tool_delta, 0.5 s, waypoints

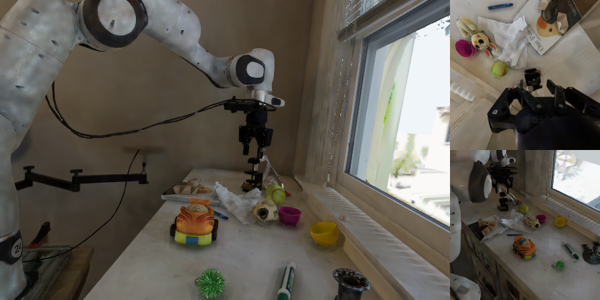R 107 132 872, 0 100 -1, -62 1 79, 65. Camera 266, 1 14 99, 100 -8 0

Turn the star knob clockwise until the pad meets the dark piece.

R493511490500499371499
